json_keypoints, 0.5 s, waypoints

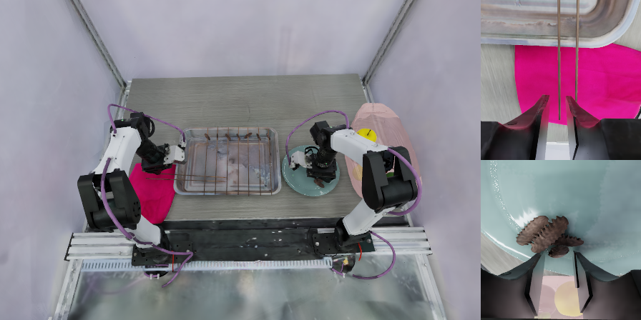R 242 -294 30, -8 1 -100, 99 -13 -8, 34. L 274 316 98, -1 -28 -96, -100 1 1, 17. Camera -154 37 941, 47 -1 -88, -5 -100 -1
{"right": {"points": [251.9, -294.6, 149.4, 215.3, -290.2, 32.0, 268.4, -297.4, 27.5]}, "left": {"points": [276.1, 349.0, 213.4, 255.8, 316.0, 98.3, 293.1, 315.5, 97.9]}}

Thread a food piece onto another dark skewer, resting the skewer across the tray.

{"right": {"points": [251.6, -294.6, 145.5, 214.0, -290.6, 28.6, 265.8, -297.6, 23.5]}, "left": {"points": [276.0, 349.2, 213.3, 255.7, 316.0, 98.3, 293.2, 315.6, 97.9]}}
